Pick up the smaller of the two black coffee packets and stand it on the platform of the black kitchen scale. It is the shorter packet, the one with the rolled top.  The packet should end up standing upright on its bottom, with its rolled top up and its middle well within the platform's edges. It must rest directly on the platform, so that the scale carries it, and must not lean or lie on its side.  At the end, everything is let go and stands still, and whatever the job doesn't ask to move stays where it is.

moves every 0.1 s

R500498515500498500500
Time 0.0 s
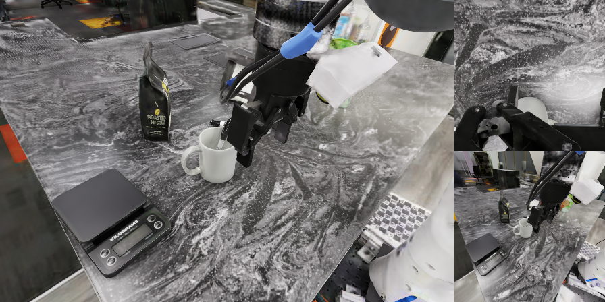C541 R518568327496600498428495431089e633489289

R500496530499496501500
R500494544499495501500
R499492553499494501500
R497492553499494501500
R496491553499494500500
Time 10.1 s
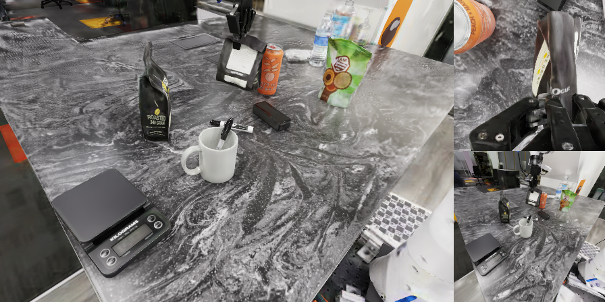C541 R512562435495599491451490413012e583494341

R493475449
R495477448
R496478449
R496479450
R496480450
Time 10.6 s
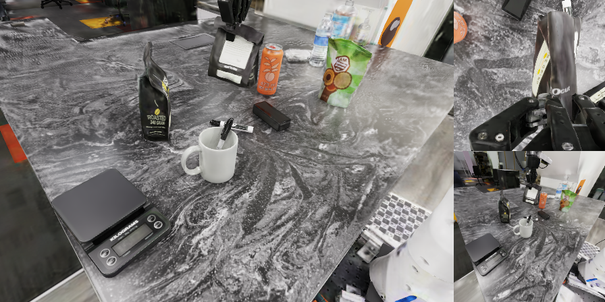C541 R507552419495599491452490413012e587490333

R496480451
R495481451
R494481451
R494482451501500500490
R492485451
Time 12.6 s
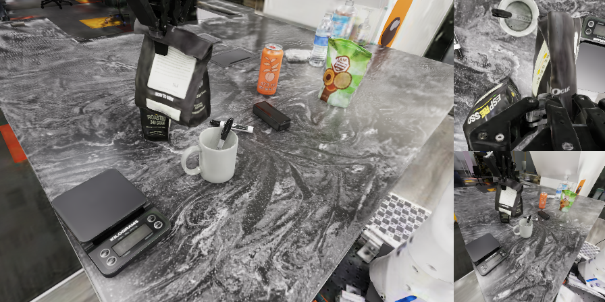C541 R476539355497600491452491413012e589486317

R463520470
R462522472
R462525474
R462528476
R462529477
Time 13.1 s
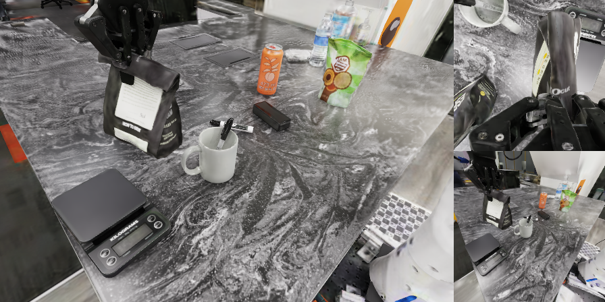C541 R465547344497600491451491413012e582488318

R462531478
R461531478
R461531478
R462532478
R465532480
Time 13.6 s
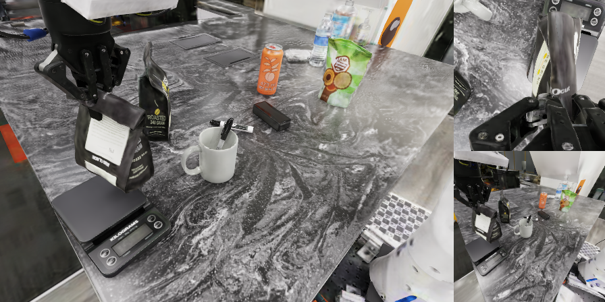C541 R453559336497600491451491413012e573492319

R469529482
R474525485
R481516491
R486514494
R489513496
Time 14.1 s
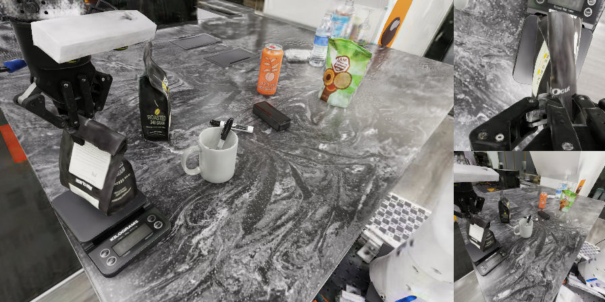C541 R447567332497600491451491413012e567495320

R491514497
R492515496
R494514496
R495514496
R497514497
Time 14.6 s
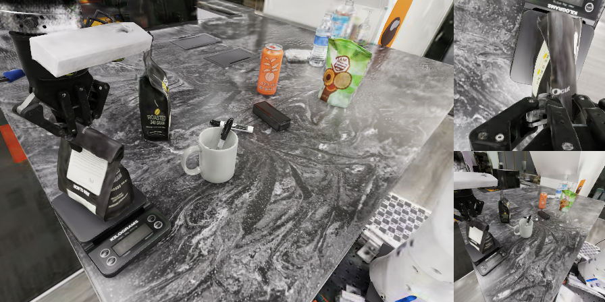C541 R445570331497600491451491413012e566496320

R498514497
R499513497
R499510497
R500508497
R500506497
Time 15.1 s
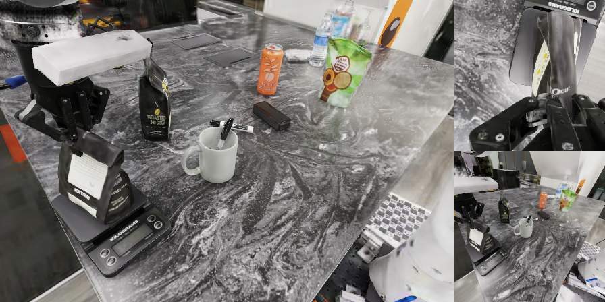C541 R444572331497600491451491413012e565497321

R500506497
R500505497
R501505497
R503504498
R503504499
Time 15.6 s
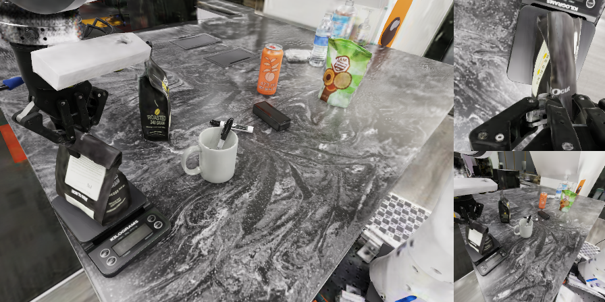C541 R444573331495600492452491413012e566496320

R503504499
R503504499
R503504500
R503504500
R502504500
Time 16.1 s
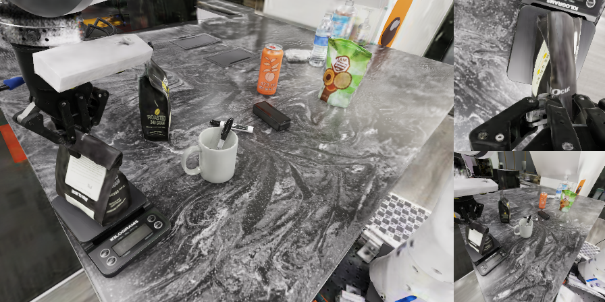C541 R444573331494600493452491413012e566496320

R502504500
R502504500500500498540
R502504500500500498540
R502504500500500499540
R500500501500500499540
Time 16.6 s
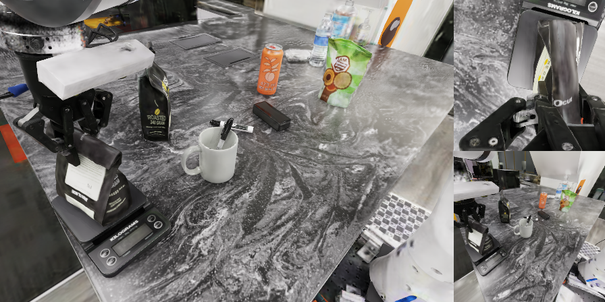C541 R445575330496600492451491413037e566496320

R498496502500500500540
R497495502500500501540
R497495501500500501537
R497495501500500501527
R497496500500500500517
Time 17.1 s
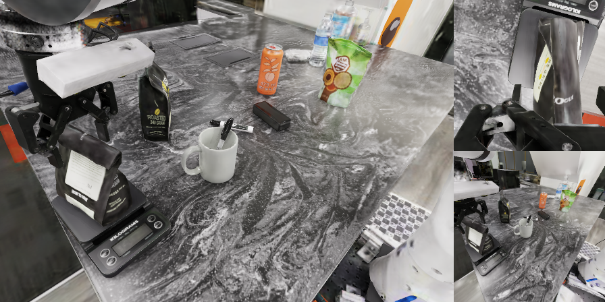C541 R445574331495600493451491413086e566496320

R498498500500500500507
hold
hold
hold
hold
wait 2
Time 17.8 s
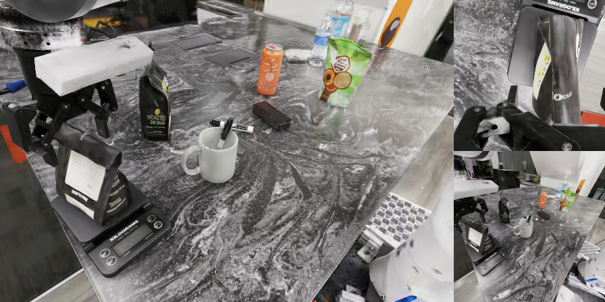C541 R444574331495600493451491413089e566496320

hold
R502481501
R502462503
R502445504
R503437505
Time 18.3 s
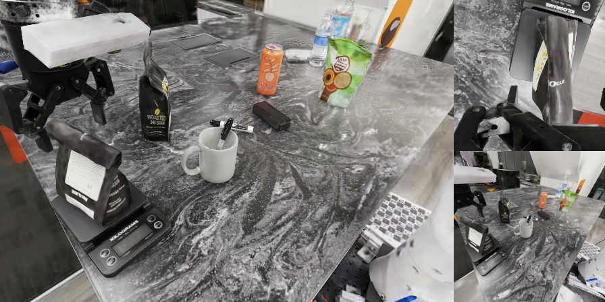C541 R445564331496600492451491413089e566496320

R503453504
R503472503
R502490502
R502499502
R501501501
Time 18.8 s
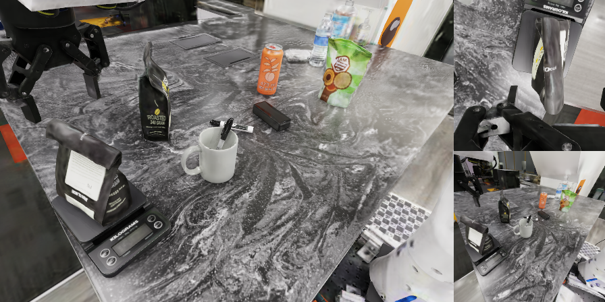C541 R445555332495600493451491413089e566496320

R501501501
hold
hold
hold
hold
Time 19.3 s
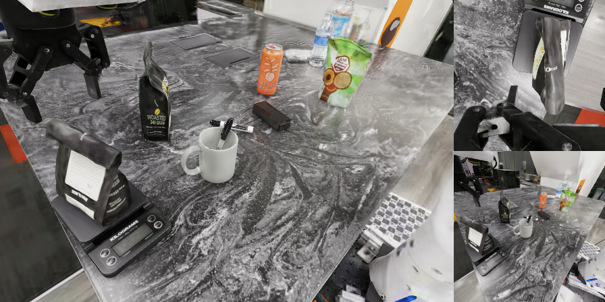C541 R445555332495600493451491413089e566496320

hold
hold
hold
hold
hold
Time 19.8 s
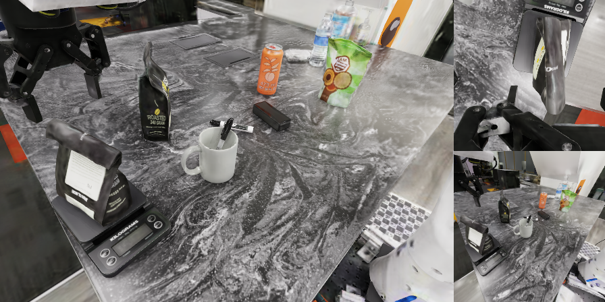C541 R445555332495600493451491413089e566496320

done
